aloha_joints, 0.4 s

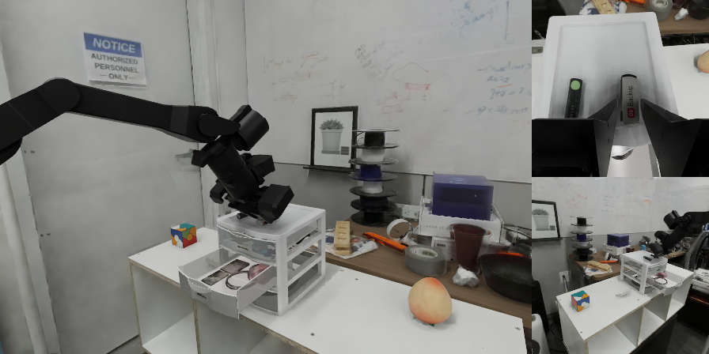R joints -11 134 120 -41 -4 -6, 584 -100 189, 58 -4 -81, -6 -100 0, 27. Camera 149 -480 390, 75 64 -19, 64 -77 -4
[-0.192, 2.330, 2.096, -0.718, -0.078, -0.112, 0.31]

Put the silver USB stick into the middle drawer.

[-0.192, 2.335, 2.097, -0.713, -0.078, -0.112, 0.08]
